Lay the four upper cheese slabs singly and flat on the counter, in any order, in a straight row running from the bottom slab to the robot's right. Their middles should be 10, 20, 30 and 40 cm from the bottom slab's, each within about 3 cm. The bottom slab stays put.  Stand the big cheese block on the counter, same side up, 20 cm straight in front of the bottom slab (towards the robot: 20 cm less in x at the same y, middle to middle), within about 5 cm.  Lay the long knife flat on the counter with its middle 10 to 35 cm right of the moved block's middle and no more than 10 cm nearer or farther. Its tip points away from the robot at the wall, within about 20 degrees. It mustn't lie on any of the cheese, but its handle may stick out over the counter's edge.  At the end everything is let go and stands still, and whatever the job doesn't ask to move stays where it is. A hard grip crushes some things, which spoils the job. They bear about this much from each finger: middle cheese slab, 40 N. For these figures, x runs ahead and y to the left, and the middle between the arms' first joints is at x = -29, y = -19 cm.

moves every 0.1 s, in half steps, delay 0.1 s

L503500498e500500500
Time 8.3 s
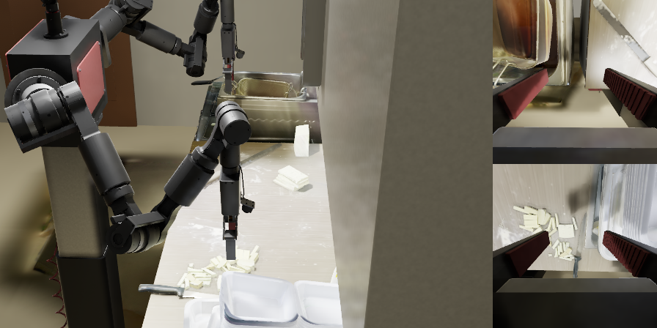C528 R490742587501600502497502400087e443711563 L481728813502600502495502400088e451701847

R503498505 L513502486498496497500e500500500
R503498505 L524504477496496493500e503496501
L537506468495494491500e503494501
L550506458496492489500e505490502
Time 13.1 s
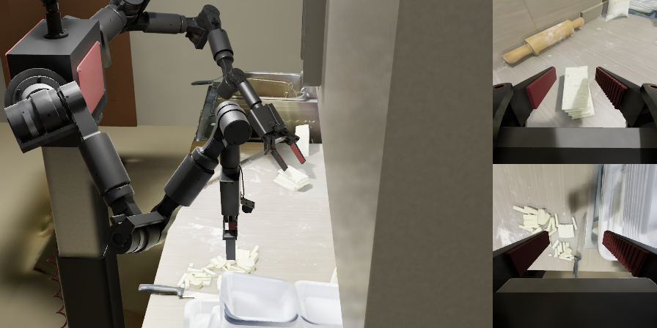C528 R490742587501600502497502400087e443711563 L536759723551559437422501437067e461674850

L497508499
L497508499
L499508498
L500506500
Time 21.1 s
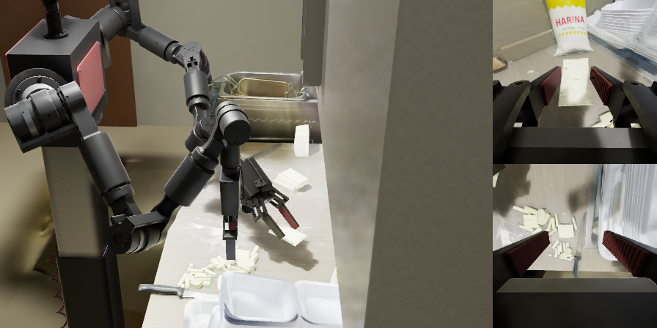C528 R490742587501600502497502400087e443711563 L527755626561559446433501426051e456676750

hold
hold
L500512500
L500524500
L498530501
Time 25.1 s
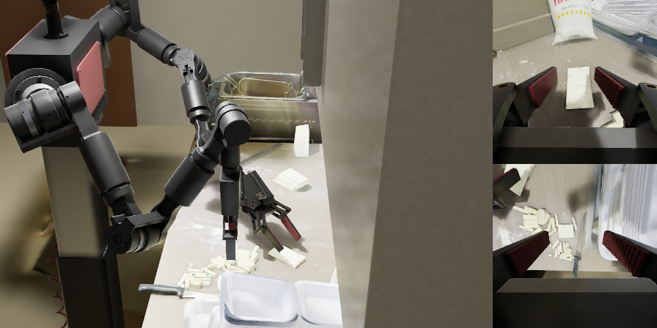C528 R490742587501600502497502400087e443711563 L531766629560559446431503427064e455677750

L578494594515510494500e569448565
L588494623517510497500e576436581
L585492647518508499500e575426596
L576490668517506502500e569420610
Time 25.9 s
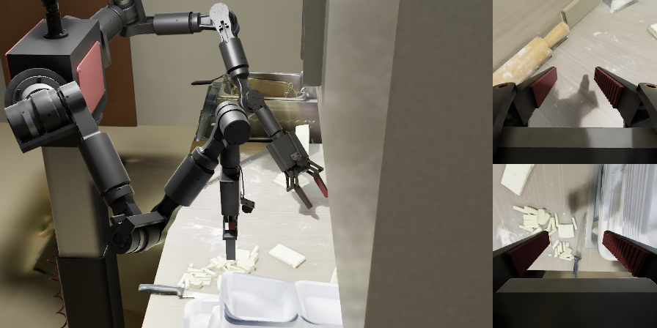C528 R490742587501600502497502400087e443711563 L552764688551573454422516440064e477650789

L470482655501500518500e504434629
L456480630498502517500e492444620
L449478605495500516500e486454606
L450480579495500512500e483466588
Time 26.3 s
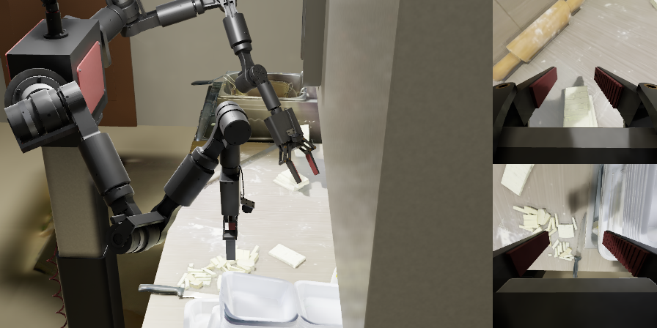C528 R490742587501600502497502400087e443711563 L543761715541578453419507442064e478639812

L458484551494498510500e485478563
L475490528497500506500e489488538
L491494512e495496516
L497498504
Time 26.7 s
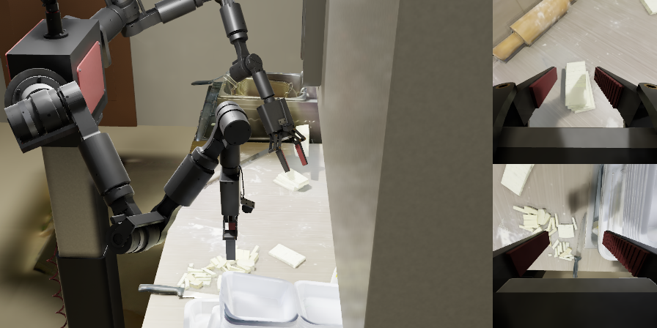C528 R490742587501600502497502400087e443711563 L537760723537579451419501441064e476635822

hold
hold
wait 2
L500504500500500500495
L500508500500500500495
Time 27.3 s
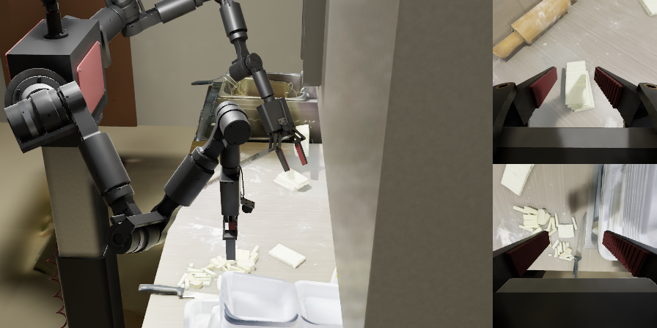C528 R490742587501600502497502400087e443711563 L537759722537579451419501441064e476635823

L500510500
L500510500
L500508500
L500506500
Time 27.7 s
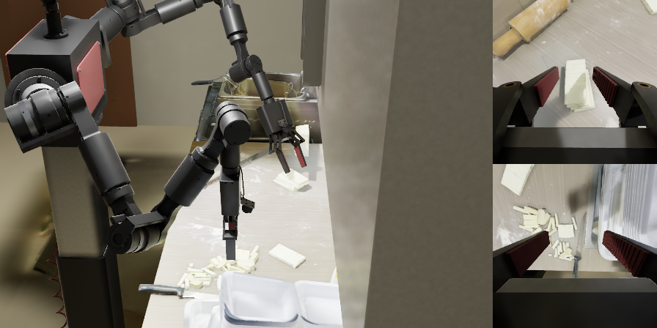C528 R490742587501600502497502400087e443711563 L537761723537579451419501441059e476637823

L500506500
L500506500
L500506500
L500504500
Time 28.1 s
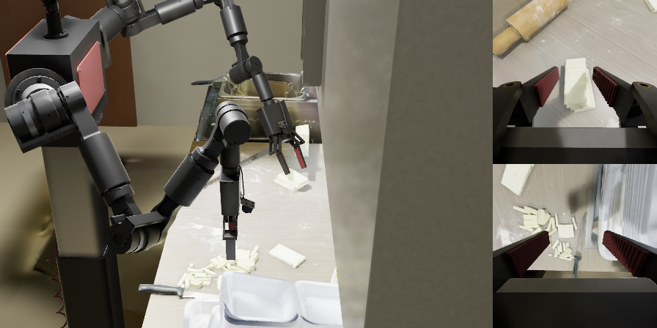C528 R490742587501600502497502400087e443711563 L537762723537579451419501441059e476638823

L500506500
L500506500
L500506500
L500504500
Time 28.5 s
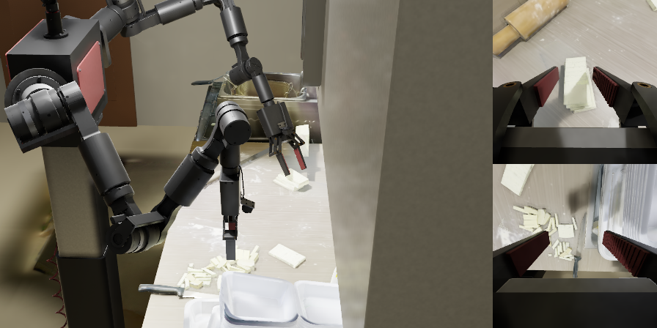C528 R490742587501600502497502400087e443711563 L537763723537579451419501441059e476639823

L500504500
L500504500
L500506500
L500506500
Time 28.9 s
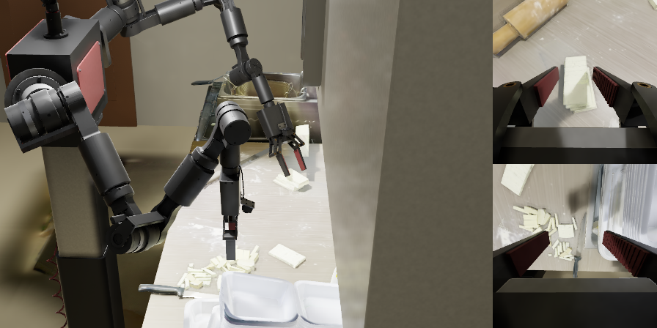C528 R490742587501600502497502400087e443711563 L537764723537579451419501441059e476640823

hold
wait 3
L500502500
L500504500
L500506500
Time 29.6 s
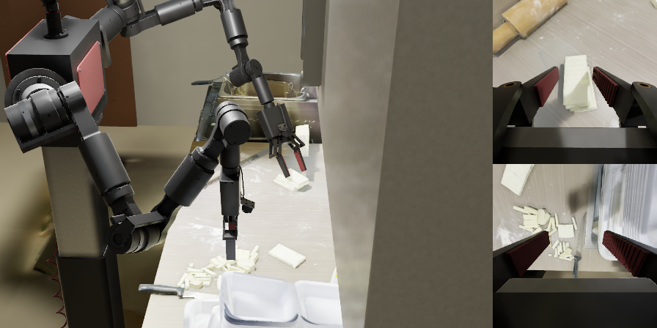C528 R490742587501600502497502400087e443711563 L537765723537579451419501441059e476641823

L500506500
L498506501500498500495
L500502500500498500495
L500500500500500500495
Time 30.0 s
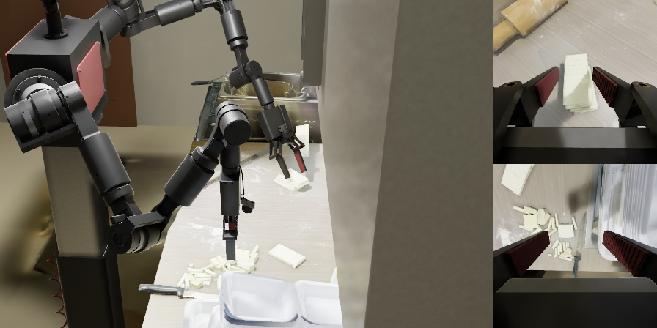C528 R490742587501600502497502400087e443711563 L537766723537579451420501440054e476642824

L500500500500500500493
L500500500500500500495
L500502500500500500493
L500500500500500500493
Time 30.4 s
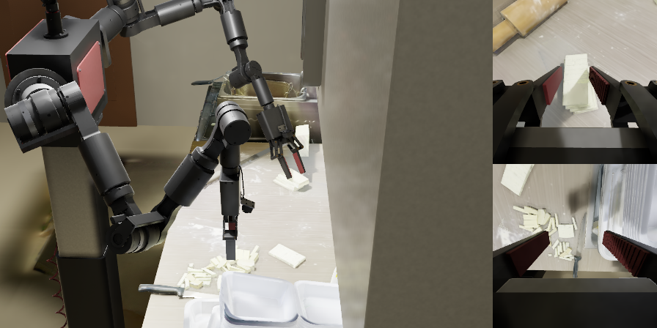C528 R490742587501600502497502400087e443711563 L537766723537579451420501440047e476642824

L499500498500500500495
L500500500500500500493
L500500500500500500493
L500500500500500500495
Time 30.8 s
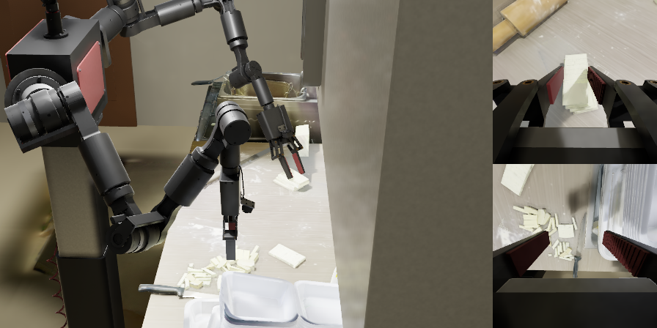C528 R490742587501600502497502400087e443711563 L537766723537579451420501440041e476642823

L500500500500500500495
L500496500500500500506
L500492500
L500484500
L500480500
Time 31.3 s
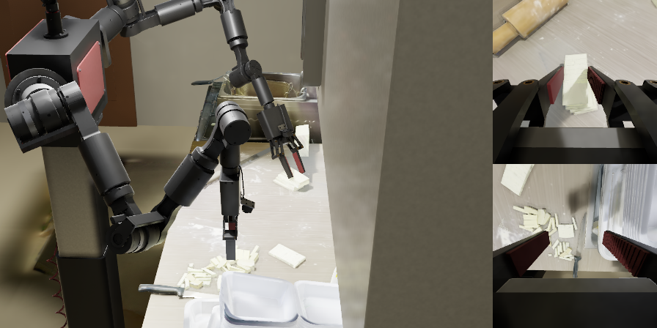C528 R490742587501600502497502400087e443711563 L537764722537579451420501440041e476640823

L502476499
L502476499
L502484499
L500494500
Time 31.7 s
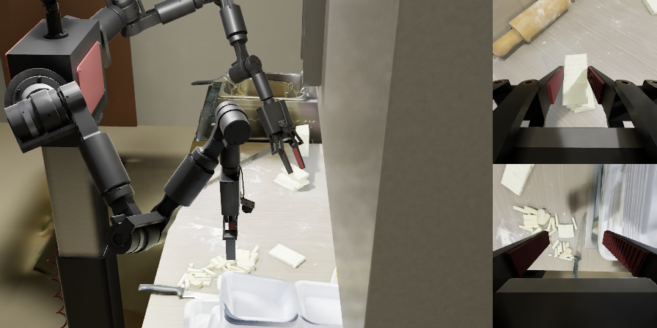C528 R490742587501600502497502400087e443711563 L537760722538579451420501440041e476637823

hold
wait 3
L507498492501500497500e502502495
L526492469502500492500e507510475
L549484436503502485500e513520446
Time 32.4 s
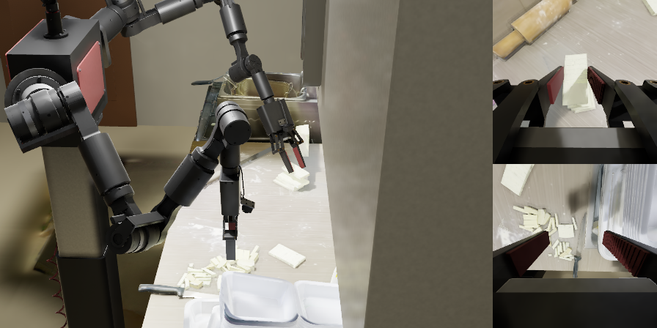C528 R490742587501600502497502400087e443711563 L539759720540578452420504440041e476638819

L563476400503500480500e516530422
L561470367502498478500e515544400
L548464340495494480500e509556385
L527466324493490483500e500568374
